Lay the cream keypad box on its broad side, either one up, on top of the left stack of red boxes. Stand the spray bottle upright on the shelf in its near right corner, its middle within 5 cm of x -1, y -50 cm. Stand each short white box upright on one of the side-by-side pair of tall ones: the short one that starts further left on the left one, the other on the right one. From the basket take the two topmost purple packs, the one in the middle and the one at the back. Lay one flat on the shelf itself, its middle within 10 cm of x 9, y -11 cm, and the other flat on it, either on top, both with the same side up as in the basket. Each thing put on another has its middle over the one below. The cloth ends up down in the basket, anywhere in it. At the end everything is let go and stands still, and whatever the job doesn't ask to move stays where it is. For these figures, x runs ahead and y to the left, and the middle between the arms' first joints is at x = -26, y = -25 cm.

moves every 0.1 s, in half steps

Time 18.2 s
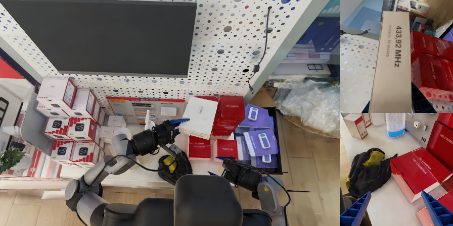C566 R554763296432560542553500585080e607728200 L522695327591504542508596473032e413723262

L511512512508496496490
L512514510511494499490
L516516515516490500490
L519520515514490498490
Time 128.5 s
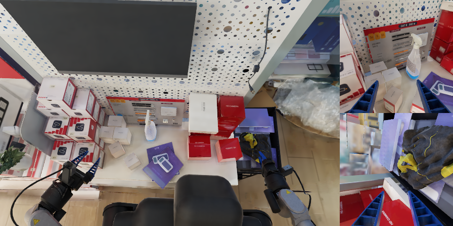C566 R623776310500554584521582447038e627696199 L418720300547526585588500452059e424730200

R502494494
hold
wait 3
R492506504501490496496
R485512509501480493500
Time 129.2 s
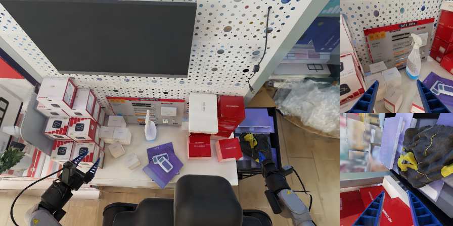C566 R621777310497554584525582448036e627696199 L418720300547526585588500452059e424730200

R482520513502472491491
R477522515503468490493
R478522518503468490489
R477522520502468488492
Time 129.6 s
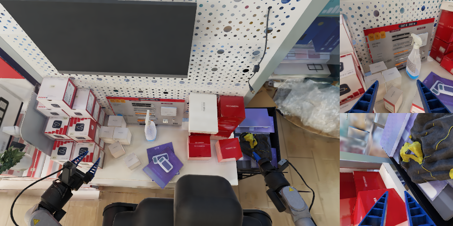C566 R616781312481554582543580457023e626703201 L418720300547526585588500452059e424730200

R477522520502468488489
R475522518503468490493
R477522520503468490491
R475522521503468490494
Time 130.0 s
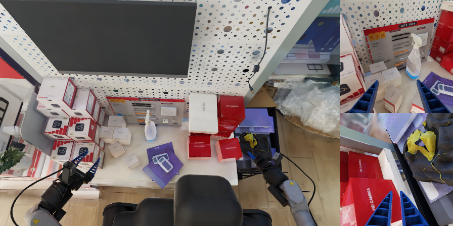C566 R611786315466555576558576470010e625710207 L418720300547526585588500452059e424730200

R474522520503470490494
R472522516502470491500
R465524508501478493494
R462524503501488496500
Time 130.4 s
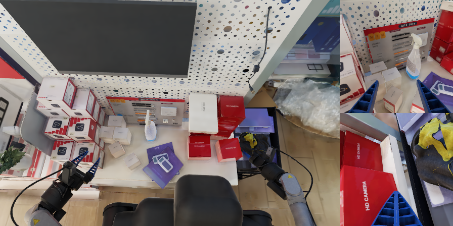C566 R605791318457557570567572482000e624714213 L418720300547526585588500452059e424730200

R463518491500494500500
R469508488
R474504484
R475504480
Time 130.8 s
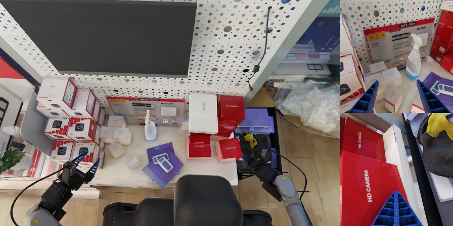C566 R599792316455557569567573484000e623715212 L418720300547526585588500452059e424730200

R478502480
R476504478
R495488483
R513472487
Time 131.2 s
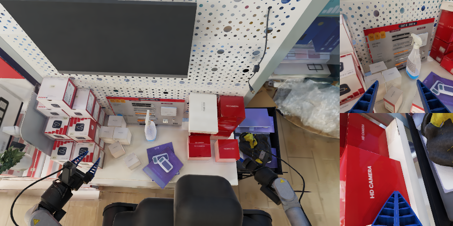C566 R597791312455557569566573483000e624713209 L418720300547526585588500452059e424730200

R525464494
R523466493
R515480494
R505494497
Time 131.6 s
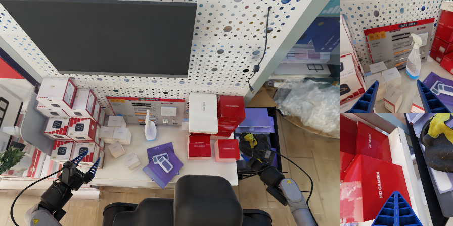C566 R601785312455557569567573483000e626708207 L418720300547526585588500452059e424730200

hold
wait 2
R504470498504500498500
R510440498507500495500
R504410508516502490500
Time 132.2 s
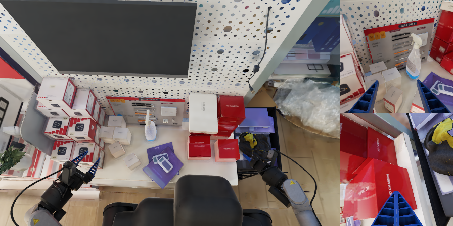C566 R602776312457555572568572486000e627704205 L418720300547526585588500452059e424730200

R492394514524502489500
R463400517530498485500
R445412520532496482500
R430442513528492487514
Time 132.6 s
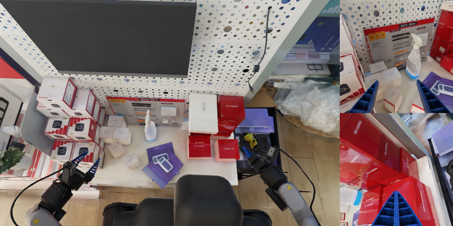C566 R594757316461542582576565502002e627698199 L418720300547526585588500452059e424730200

R431466509522490489509
R430476510520492491505
R452482508513494493500
R449492505509492495513
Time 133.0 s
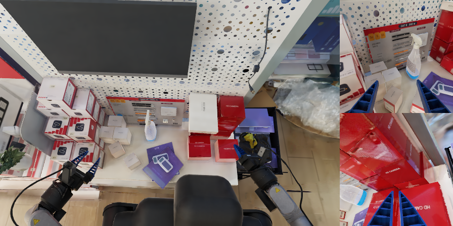C566 R582752318460535585580559514011e627699200 L418720300547526585588500452059e424730200

R437496508515490491514
R423494507518488491508
R449496505509492495500
R448500504509490495514
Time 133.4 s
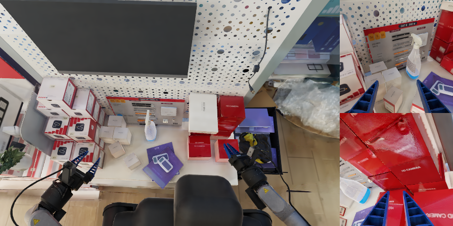C566 R571752319456530585582553524024e629701206 L418720300547526585588500452059e424730200

R435502507512490492514
R423502507513488493508e506522553
R445500505509490495500
R448502504509492495514
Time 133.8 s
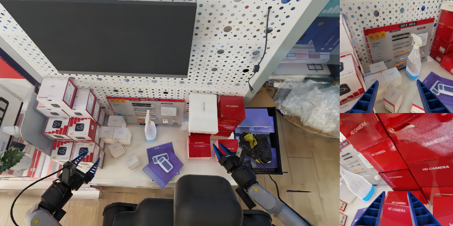C566 R558752320452526584582546533038e629705214 L418720300547526585588500452059e424730200

R437506505511490493514
R425508507511488493508
R450504508509492495500
R448504507508492496514
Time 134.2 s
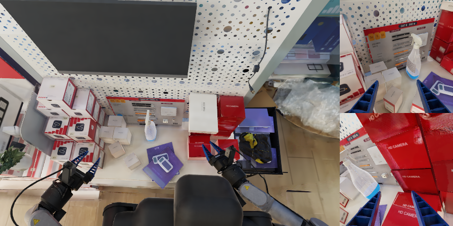C566 R546753321447522582582539542051e627712221 L418720300547526585588500452059e424730200

R437508505511490493514
R425508507512488492508
R449506505507492495500
R449506505507492495514
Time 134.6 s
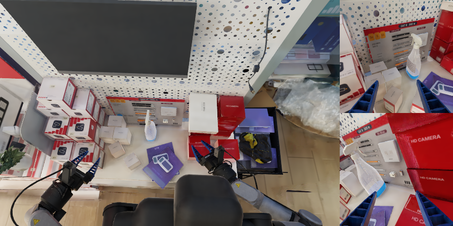C566 R534755322443520580581532550065e623718227 L418720300547526585588500452059e424730200

R438510507510490490514
R424508508512488492508
R448504507507492495500
R449506505507490495514
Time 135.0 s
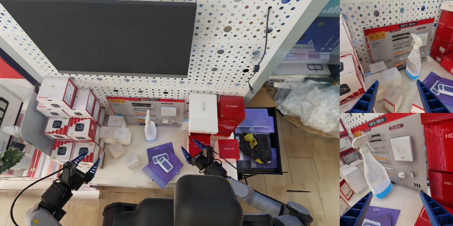C566 R522757323439519577579524557079e618724235 L418720300547526585588500452059e424730200

R437508508509488492514
R424508508509486489508
R448504507506492492500
R448498510506490492500e475512541
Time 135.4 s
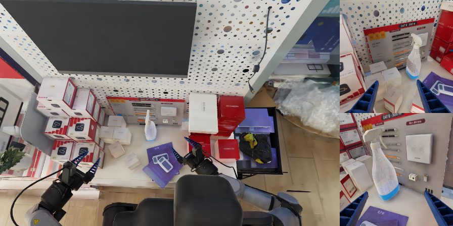C566 R510758324434519573575516564090e613727244 L418720300547526585588500452059e424730200

R436500513507486488500
R425494517510484488500
R449496513508490491500
R456486523504490488500
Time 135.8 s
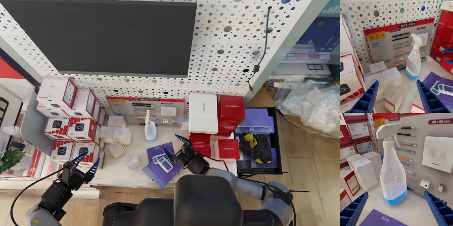C566 R499758327430522568571508570090e607727255 L418720300547526585588500452059e424730200

R454484532501490486500
R454472535506490487500
R462480525504490488500
R475486518503494493500
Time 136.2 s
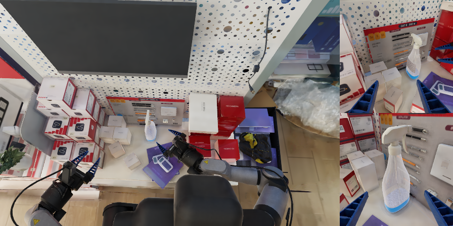C566 R491755333428527564566501575090e603721269 L418720300547526585588500452059e424730200

R481492518
R482500516500498497500
R483500517
R486496514
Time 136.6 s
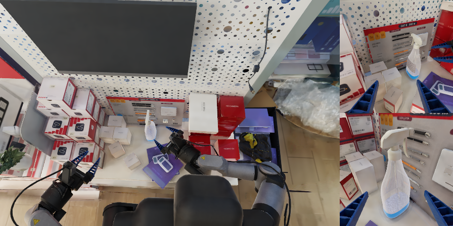C566 R488754336428528563566501575090e600719273 L418720300547526585588500452059e424730200

R490498510
R491500508
R491500508
R490500510500498497500
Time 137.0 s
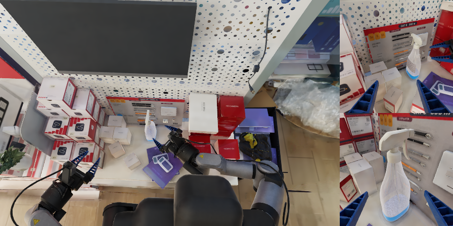C566 R486755338428529563566501575090e598719274 L418720300547526585588500452059e424730200

R490500510
R492498507
R496500502
hold
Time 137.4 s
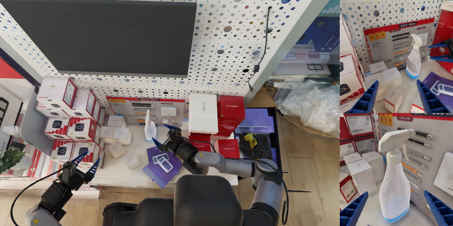C566 R485754339428529563565500576090e596718276 L418720300547526585588500452059e424730200

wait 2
R482506513
R464514525
R454516535
R451516538
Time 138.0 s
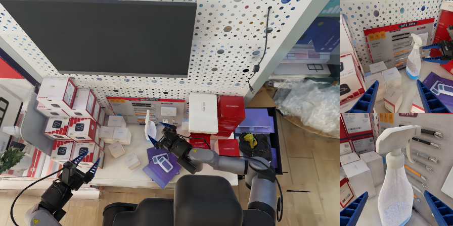C566 R478758344428530562565500576090e589720278 L418720300547526585588500452060e424730200

R454512538
R458508536
R465502534
R468500531
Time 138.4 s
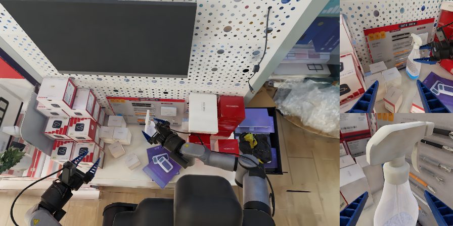C566 R470760351428530562565500576090e580720281 L418720300547526585588500452060e424730200

R481498518502500501460
R492498507500500500460
R500498503500502500460
R502498501500502500460
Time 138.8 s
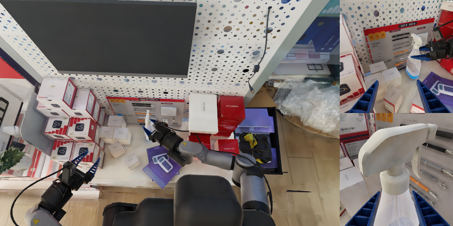C566 R469760352428530563565500576050e577720282 L418720300547526585588500452060e424730200

R500500500500500500460
R498500499500500500460
R500500500500500500460
R501482498
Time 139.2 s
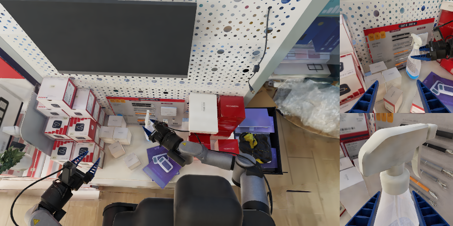C566 R469759352428530563566500576050e578719282 L418720300547526585588500452060e424730200

R501466496
R503444484
R506436474
R505442471
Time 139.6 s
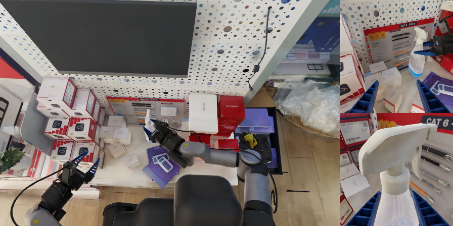C566 R470750348428530563566500575050e582714285 L418720300547526585588500452060e424730200

R504452473
R503474484
R501488496
hold
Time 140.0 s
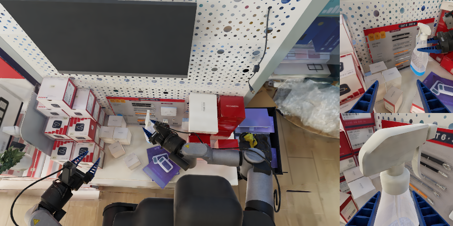C566 R471745346428530562565500576050e584712286 L418720300547526585588500452060e424730200

hold
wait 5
R519500479503498500490
R540502460
R551508449500498500490
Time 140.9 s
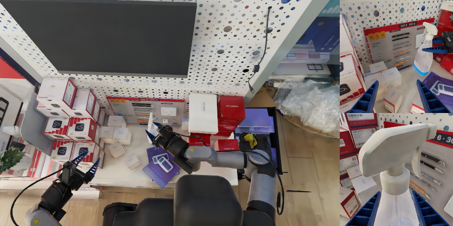C566 R476744341427528562564498576050e590712283 L418720300547526585588500452060e424730200

R551506446500496500490
R552504445502494501490
R532506467
R529508464499496502490
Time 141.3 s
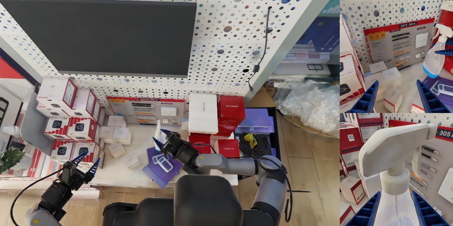C566 R484745332425527560562497579050e600713277 L418720300547526585588500452060e424730200

R537502450500492500490
R546504442500492500490
R529504464
R526506462497494500490
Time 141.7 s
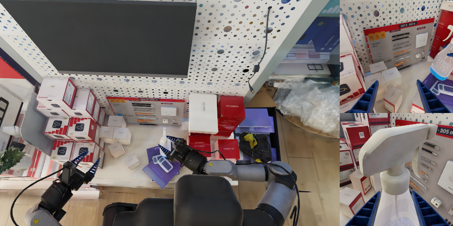C566 R491745323422527556558497581050e609712271 L418720300547526585588500452060e424730200

R533502447499490502490
R542504439499490502490
R527504463499494502490
R524502463499492502490
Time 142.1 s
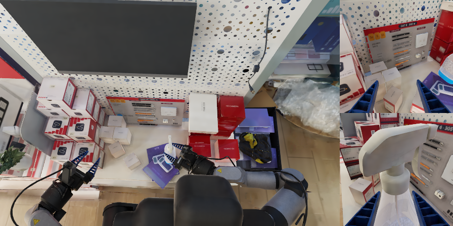C566 R497745313418526551552497585050e617709263 L418720300547526585588500452060e424730200

R531498448499488502490
R542504439496486502490
R526504464497492500490
R530506465497494500490
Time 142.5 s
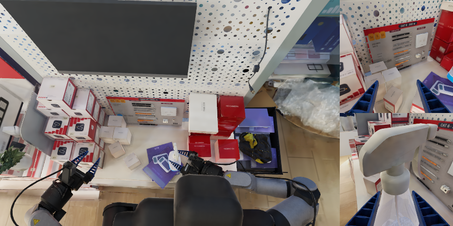C566 R503745303414526544545498589050e624706254 L418720300547526585588500452060e424730200

R537500450499488502490
R549506442494486501490
R531506468497494500490
R539506477497498500490
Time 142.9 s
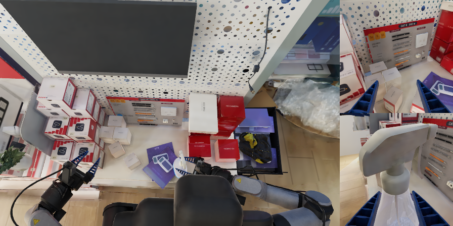C566 R510745295410526536537499593050e630704241 L418720300547526585588500452060e424730200

R554502469497496500490
R569510466496496499490
R542508480
R548510492496504499490
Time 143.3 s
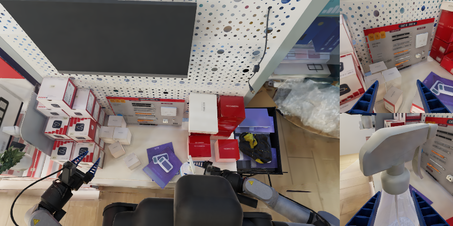C566 R520745289409526533534500594050e631702225 L418720300547526585588500452060e424730200

R562504491497504500490
R576510489496506499490
R546510494497506500490
R548510498498506499490
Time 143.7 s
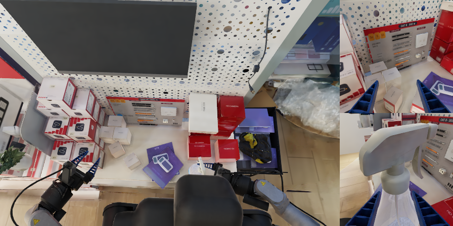C566 R531746288410526535536500593050e631699213 L418720300547526585588500452060e424730200

R562506496498508499490
R577512500497510497490
R548510498497506500490
R547510502498508499490
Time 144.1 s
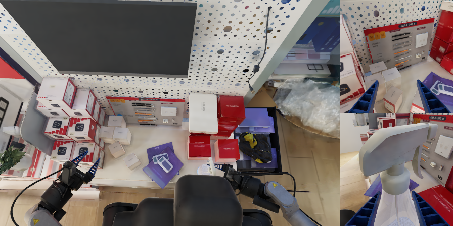C566 R543747288412527539540500592050e630696206 L418720300547526585588500452060e424730200

R563508502498510499490
R576514505498512499490
R547510502498508499490
R546512504498508499490
